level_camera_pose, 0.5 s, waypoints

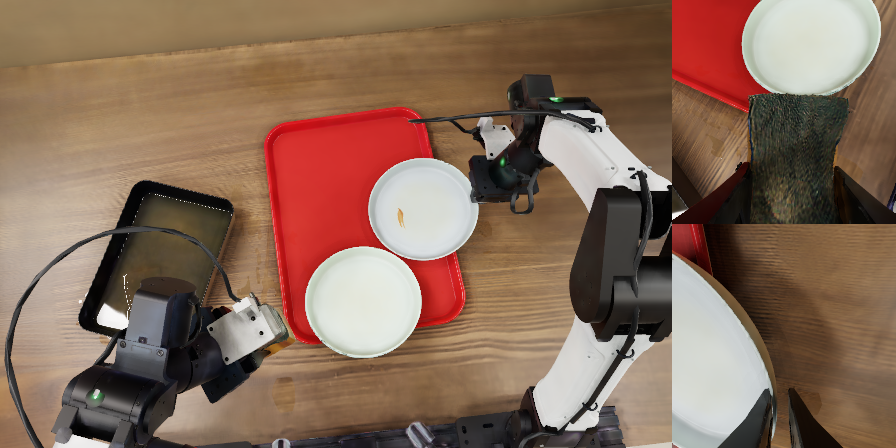R 227 812 333, -22 98 -2, 97 22 13, 11. L -122 715 85, 47 83 31, 55 0 -83, 45. Camera 861, -1 94 33, 100 1 0
R557703333478598498597522513011 L470679271547583531555500417045

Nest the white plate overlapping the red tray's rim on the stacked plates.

R557702334477597498597523513000 L469679271547583531555500417041
